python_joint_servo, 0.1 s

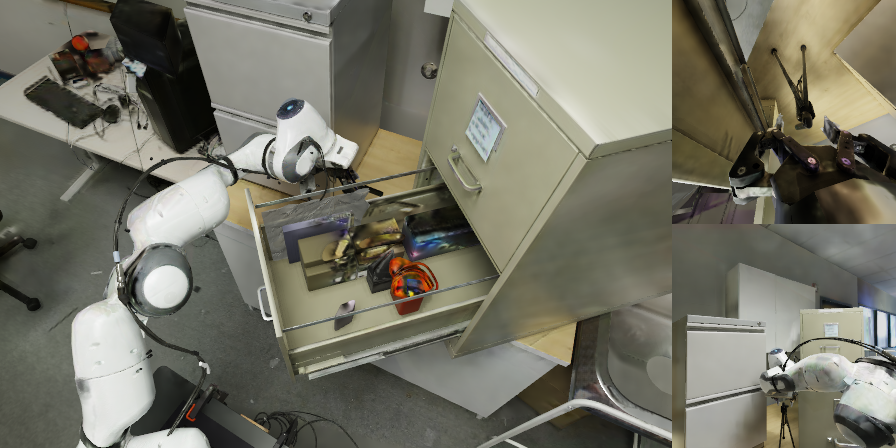R joints 42 50 -58 -73 22 123 43, 806 -10 217, 31 -37 -88, 76 65 0, 68. Camera 110 -346 1106, 51 30 -81, 50 -87 -1
arm.servo_j([0.736, 0.880, -1.017, -1.266, 0.381, 2.146, 0.753])
arm.gripper.move(0.068)

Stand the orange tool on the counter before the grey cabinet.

arm.servo_j([0.778, 0.818, -1.053, -1.249, 0.343, 2.065, 0.770])
